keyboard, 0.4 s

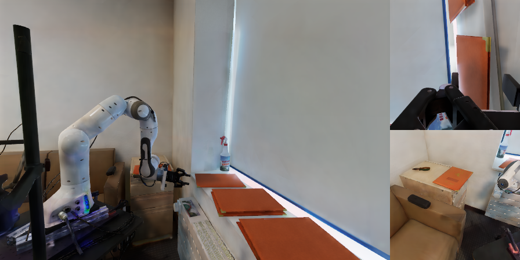R -33 475 1084, 99 16 -4, -16 99 6, 55. Camera 546, 0 11 99, 100 -3 0

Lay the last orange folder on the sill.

> a43 r63 w22 i5 e5 j15
